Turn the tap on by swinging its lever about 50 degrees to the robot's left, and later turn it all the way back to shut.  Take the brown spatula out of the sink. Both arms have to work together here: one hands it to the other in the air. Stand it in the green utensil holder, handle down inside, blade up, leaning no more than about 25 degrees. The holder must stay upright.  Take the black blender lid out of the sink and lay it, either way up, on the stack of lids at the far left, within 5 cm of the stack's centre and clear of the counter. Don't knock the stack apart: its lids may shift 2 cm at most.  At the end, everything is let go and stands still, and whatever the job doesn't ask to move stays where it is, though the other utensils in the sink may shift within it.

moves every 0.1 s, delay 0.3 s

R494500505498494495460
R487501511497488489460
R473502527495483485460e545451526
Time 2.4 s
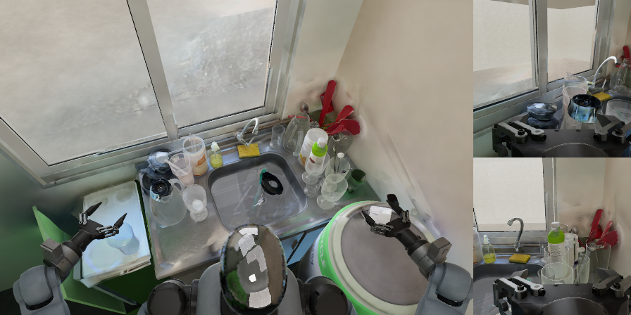C556 R624725361459527587591500542103e621743220 L400725351536527589593497463104e413733206

R463505540493480484460e554442542
R453511547493482488464
R452514549495487493476
R450516547496491498490
R447516546497494500500e524477551
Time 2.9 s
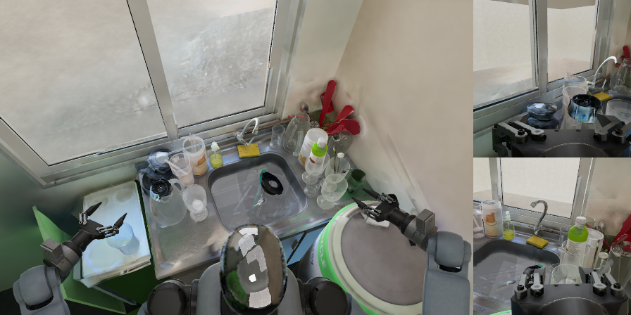C556 R611726373446543573576486564044e637727233 L400725351536527589593497463104e413733206

R446516543499498502500e518479548
R442516541499499503500
R440517538499500503500
R440517538499502504500
R442521538499504504500
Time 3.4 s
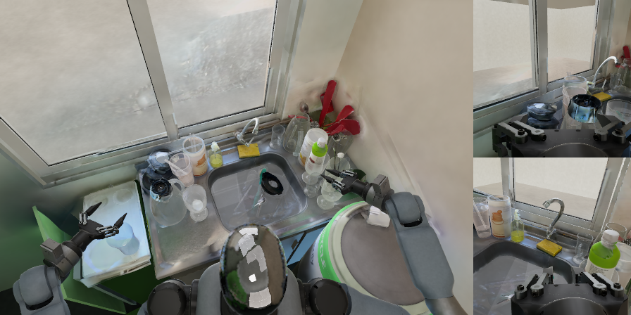C556 R585732397441547566569487571028e651716260 L400725351536527589593497463104e413733206

R443524539498505504500
R447528541498506504500
R452530545498506504500
R458532548497507503500
R461532551497507502500
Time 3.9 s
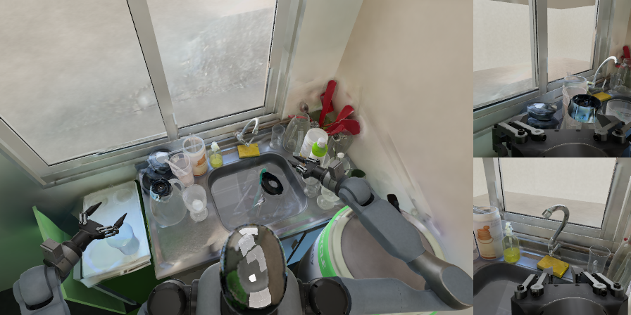C556 R557741418443543570575493566028e652711290 L400725351536527589593497463104e413733206

R464531551497506502500
R467532551498506501500
R476525542499504500500
R482521532
R494510518
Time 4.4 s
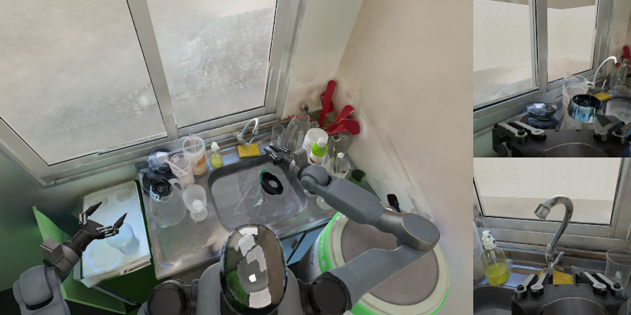C556 R535756443449543575582499557028e642710324 L400725351536527589593497463104e413733206

R499505506
hold
hold
hold
hold
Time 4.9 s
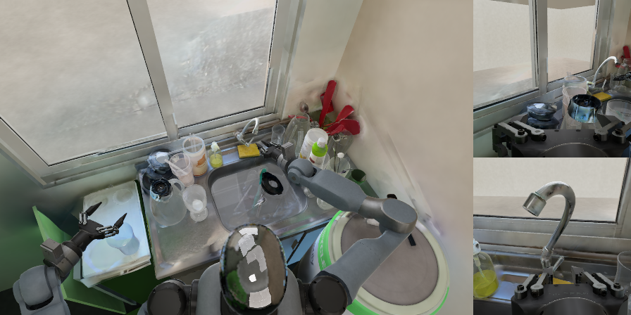C556 R529762453451543575584500555028e633713337 L400725351536527589593497463104e413733206

R494506510
R487512520
R483515524
R485515526
R485513521
R484511515
R485506503e488496511
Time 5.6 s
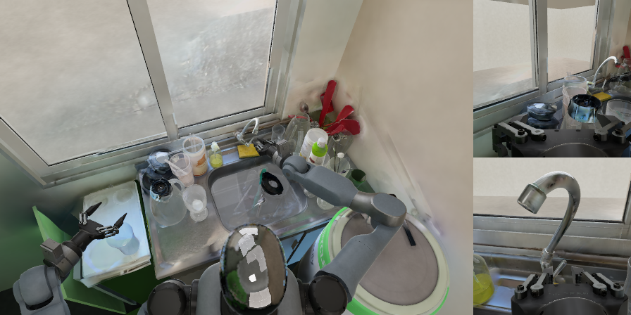C556 R524766460450543575584500555028e627714343 L400725351536527589593497463104e413733206

R485502494e493493507
R482500488
R479500485
R482501487
R485501490
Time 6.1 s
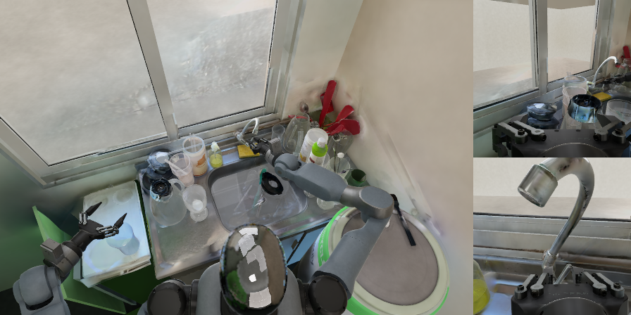C556 R518770464452543576584499554028e621715348 L400725351536527589593497463104e413733206

R490501494
R493501495
R495500496
R495500497
R495500497
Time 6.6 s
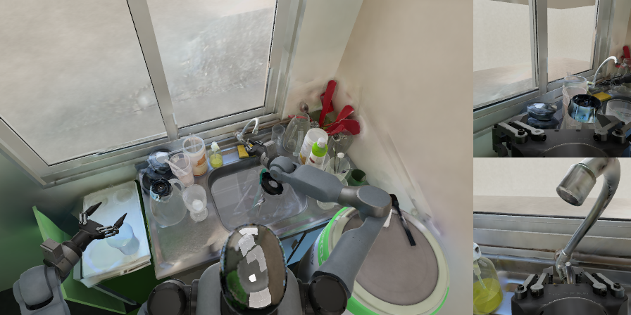C556 R513770461452543576584499554028e619715350 L400725351536527589593497463104e413733206

R496500497
R496500497
R497500498
R498500499
hold
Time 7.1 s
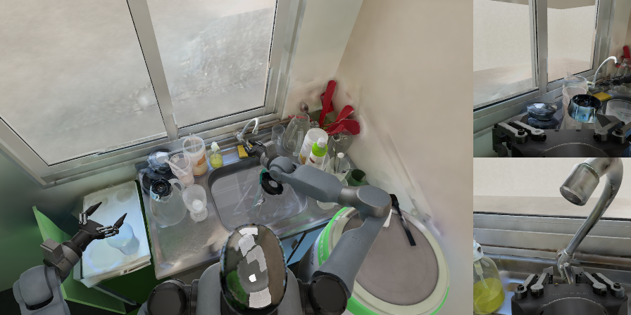C556 R512770460451543576584500554028e619715350 L400725351536527589593497463104e413733206

hold
hold
R510493489 L513501507501503500460
R519486478 L527502513503506501460
R533478472499500499500 L547502521504510501461e487490507
R540473471498500498500 L556502526505511501480e481488512
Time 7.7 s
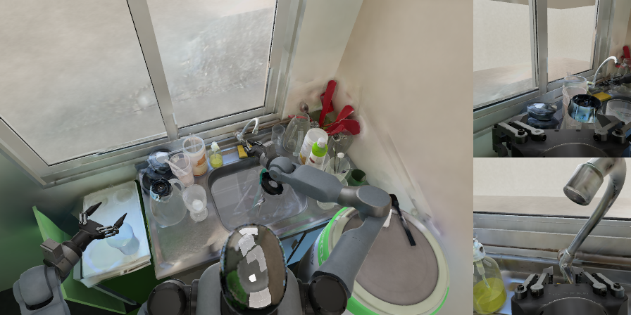C556 R512769459451543575584500555028e621714348 L401725352536527589593497463100e412733207

R547467482498500497500 L564505528504513502492
R549465492497500496500 L565503527504514502500
R551460505496501495533 L566502527504515503500
R548456511496502495532 L565502527503514504500
R547452517496503496524 L564504527502514505500
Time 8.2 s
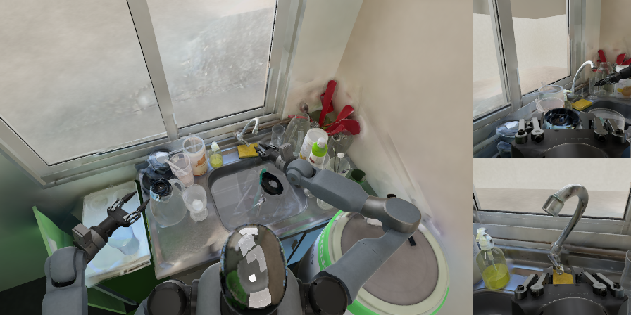C556 R529759447451549572583499556028e634708335 L425726364551521584585503448057e403730214

R547452518496503496507 L564505527501515506500
R551454517497504496500e500469489 L563508527500515508500
R554457515497504497500e498459486 L561510527499515509500
R559465510496504497500 L559514526498514511500
R562469508496505497500 L557518527498514512500
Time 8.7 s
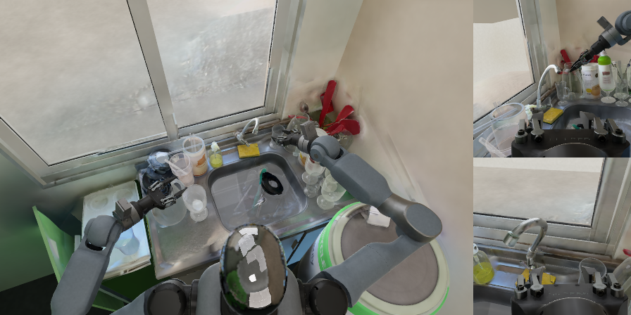C556 R549739450456560567582498557059e638697327 L457728379568524569568512428057e384724240

R565475503496505497500e493455477 L556523526498514513500
R566476500497505497500 L553529527497514513500
R567478496497506498500 L551535525496514514500
R565481493497506498500 L547540525496513515500
R564482490497505498500 L545544524497513515500
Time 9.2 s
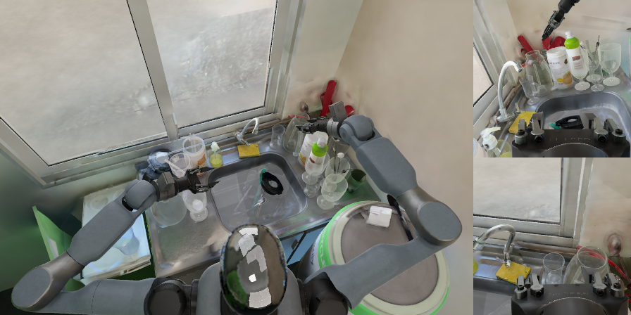C556 R575726452461567563584499554059e636677318 L488736393577541548543521412057e376710283

R564483489496505498500e491475484 L543546523497513515500
R555486490497506499500e490479488 L541549522497513516500
R545487492499505498500 L540550522498512516500
R525493496 L538552522498512516500
R512496500 L536553520498512517500
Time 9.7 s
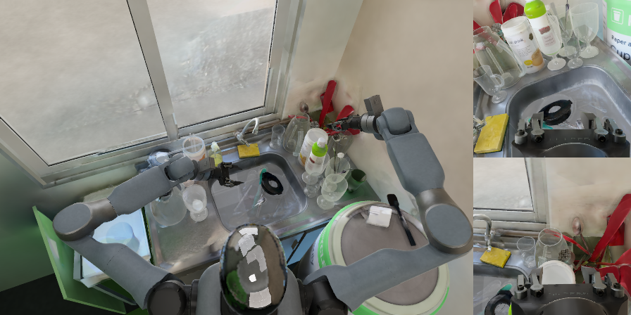C556 R603718446467573560588501548059e633664309 L514757403573563526513524404057e390700324

R505499500e488485500 L533552519499511515500
R505499500e484481501 L531551517499509513500
R506499500 L523543514499506509500e549507525
R505499501 L518532510500503506500e535508516
R504499501e490490502 L506516507
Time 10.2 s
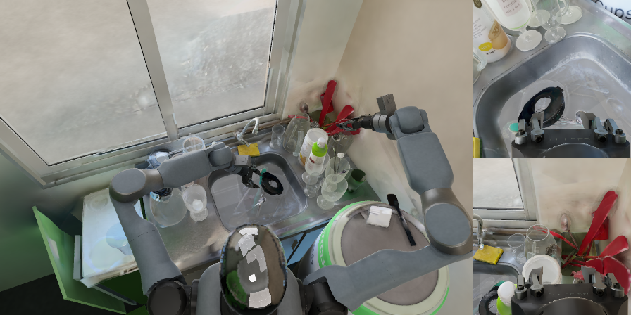C556 R611716445468574560589501546059e631659307 L534783411556582508484521403057e419698351

R502499501e489488501 L501506502
R501498500 L498501502
L498501501
L498501501
L498501501
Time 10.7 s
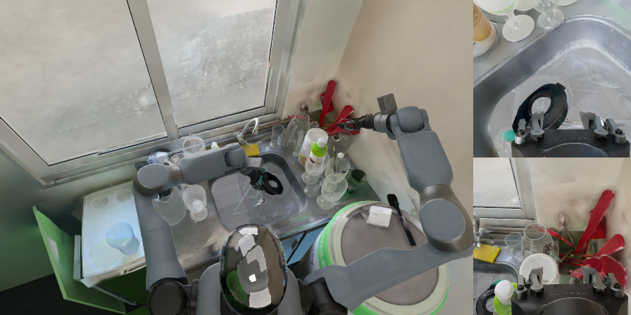C556 R612716445470574560589500545059e627656307 L541794414551586506479519404057e432700358

hold
hold
hold
hold
L507511500
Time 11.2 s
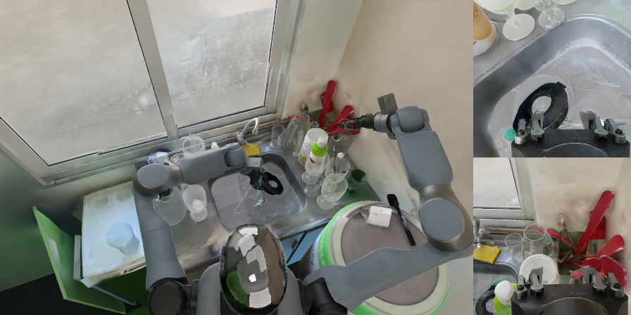C556 R612716445470574560589500545059e627655307 L540794415550586506479519404057e433701358

L513521499
L518528497499501501500
L517527499
L515522501501500501500
L511519501
L510516500
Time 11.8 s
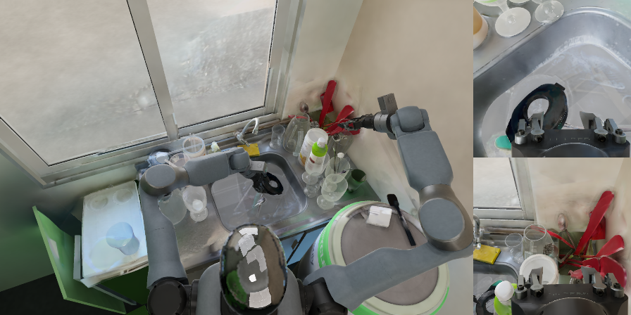C556 R612716445470574560589500545059e627655307 L545802414550587505478518404057e437705360

L509515501e507517502
L507511501e505516501
L508508499
L505503500499500500460
L504501500500500500460
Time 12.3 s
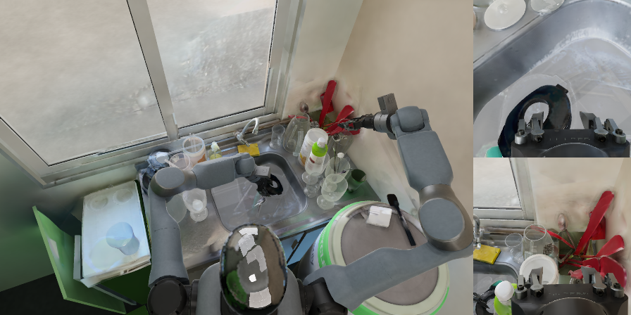C556 R612716445470574560589500545059e627655307 L549811415549587506478519404057e443711361

L502499500500500500460
L501500499500500500464
L501500499500500500464
L501500499500500500464
hold
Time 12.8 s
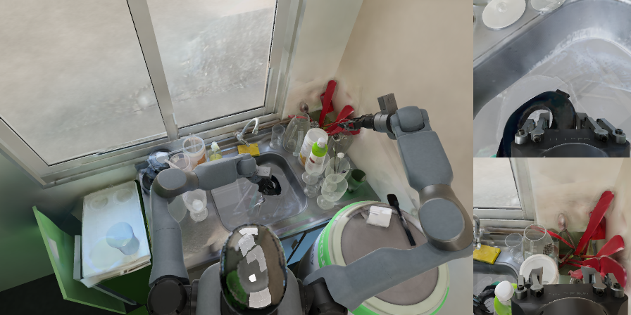C556 R612716445470574560589500545059e627655307 L551812415549587506478518404037e444713362

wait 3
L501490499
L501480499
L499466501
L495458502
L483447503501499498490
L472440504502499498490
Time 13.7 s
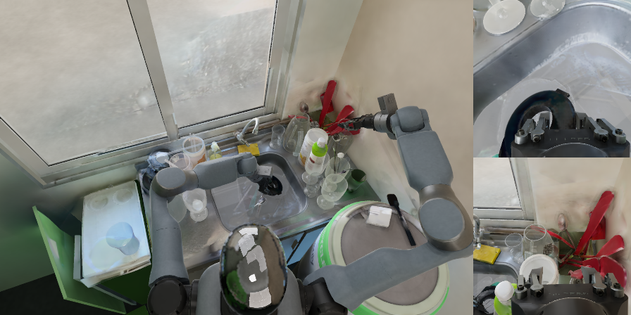C556 R612716445470574560589500545059e627655307 L551808414548588505478518404037e442710361

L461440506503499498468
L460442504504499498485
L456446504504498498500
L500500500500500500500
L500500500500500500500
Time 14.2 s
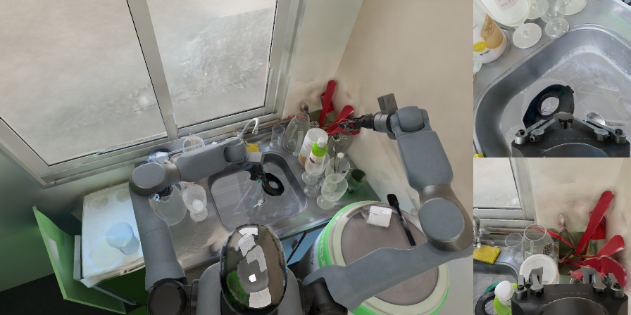C556 R612716445470574560589500545059e627655307 L537782416550586508480521404000e430697356

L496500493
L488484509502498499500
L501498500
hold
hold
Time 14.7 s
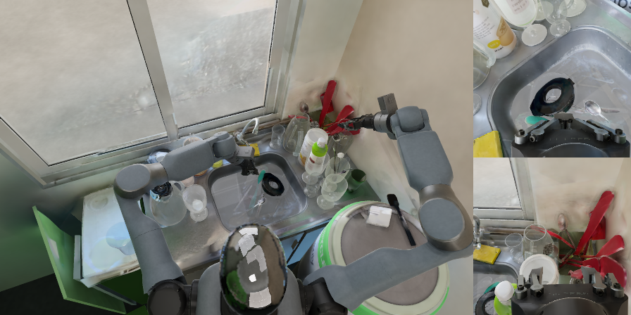C556 R612716445470574560589500545059e627655307 L530774416550586511482522404000e422693352

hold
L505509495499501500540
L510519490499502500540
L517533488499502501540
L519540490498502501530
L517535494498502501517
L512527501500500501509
